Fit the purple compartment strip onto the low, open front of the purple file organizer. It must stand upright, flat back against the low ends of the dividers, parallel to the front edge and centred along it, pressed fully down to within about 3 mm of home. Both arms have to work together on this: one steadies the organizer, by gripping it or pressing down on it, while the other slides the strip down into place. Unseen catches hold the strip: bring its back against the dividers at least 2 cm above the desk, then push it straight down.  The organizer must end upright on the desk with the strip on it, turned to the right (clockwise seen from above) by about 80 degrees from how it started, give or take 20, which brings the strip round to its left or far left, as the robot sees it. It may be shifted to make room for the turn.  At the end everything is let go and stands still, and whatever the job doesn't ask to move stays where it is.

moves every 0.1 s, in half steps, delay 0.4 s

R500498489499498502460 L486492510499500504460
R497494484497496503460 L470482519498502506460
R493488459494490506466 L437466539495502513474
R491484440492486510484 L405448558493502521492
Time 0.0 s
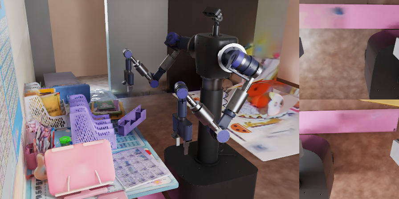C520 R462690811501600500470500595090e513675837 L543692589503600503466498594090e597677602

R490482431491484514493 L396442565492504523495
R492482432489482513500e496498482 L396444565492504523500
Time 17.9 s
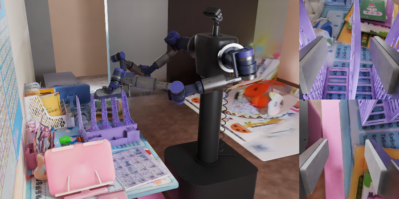C520 R460677755513586451403500475036e496664843 L426660700465553577591500541041e538619620

L522446457476500489500
L542452447478498490500
L562462443481494493500
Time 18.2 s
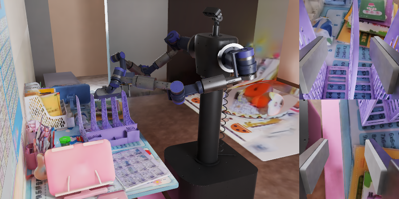C520 R460677755513586451403500475036e496664843 L426659699466555577591499541041e538618619

L566482445485492495500
L566492451489492496500
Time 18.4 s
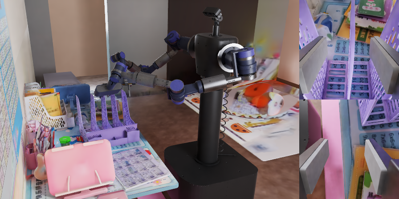C520 R460677755513586451403500475036e496664843 L428654696468561573591499541041e538615616

L548498466492494497500e523524453
L529500478e514518477
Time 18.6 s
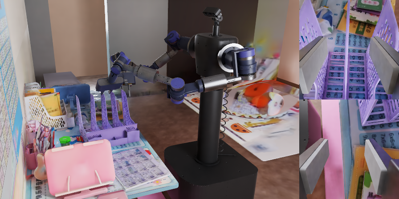C520 R460677755513586451403500475036e496664843 L433648691469567567590499543041e538612609

L513502492
hold
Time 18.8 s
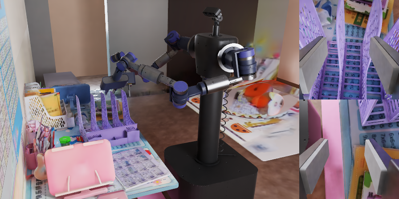C520 R460677755513586451403500475036e496664843 L440646686468571563589499546041e541614600

hold
hold
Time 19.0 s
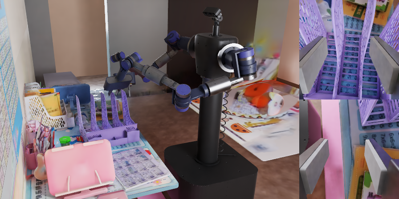C520 R460677755513586451403500475036e496664843 L446647682468573560588500547041e543616595

hold
hold
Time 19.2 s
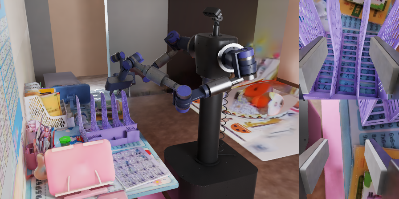C520 R460677755513586451403500475036e496664843 L446647682468573560588500547041e544617595

hold
hold
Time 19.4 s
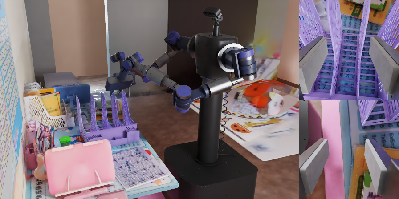C520 R460677755513586451403500475036e496664843 L446647682468573560588500547041e544617595

hold
hold
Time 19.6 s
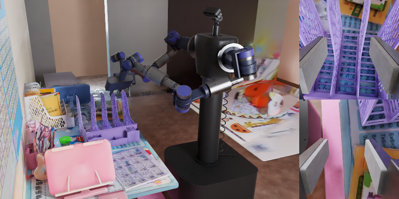C520 R460677755513586451403500475036e496664843 L446647682468573560588500547041e544617595

hold
hold
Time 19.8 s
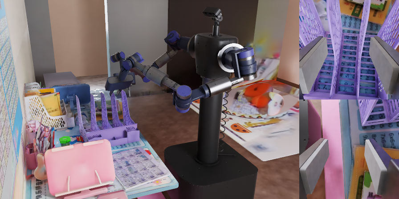C520 R460677755513586451403500475036e496664843 L446647682468573560588500547041e544617595

hold
hold
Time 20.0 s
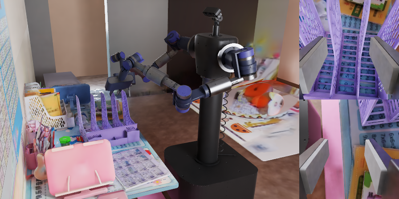C520 R460677755513586451403500475036e496664843 L446647682468573560588500547041e544617595

hold
hold
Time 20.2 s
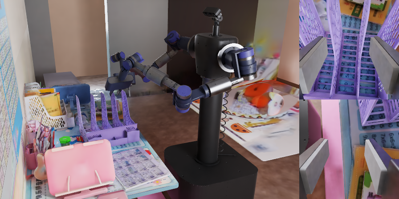C520 R460677755513586451403500475036e496664843 L446647682468573560588500547041e544617595

done
